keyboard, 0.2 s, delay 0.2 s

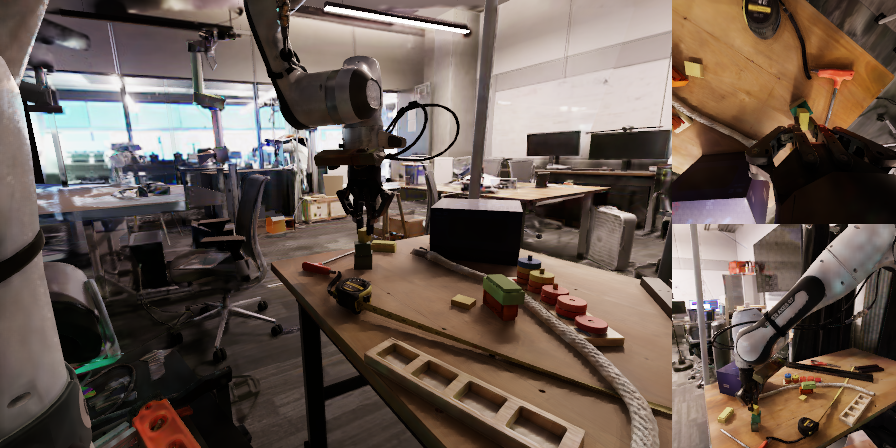R 60 168 722, 0 100 0, -84 0 55, 16. Camera 258, -1 21 98, 100 3 0

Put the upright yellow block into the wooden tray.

> d2 r10 s15 x15
